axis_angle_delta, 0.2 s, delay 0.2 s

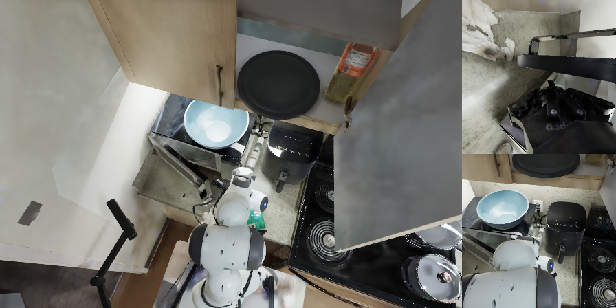R 441 195 124, 27 76 -58, 19 55 81, 1. Camera 17 -13 1474, 41 11 -91, 27 -96 0

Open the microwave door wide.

position: -3.2 3.8 0.1; rotation: -0.40 -0.44 0.81 5.3; gripper: 0.0
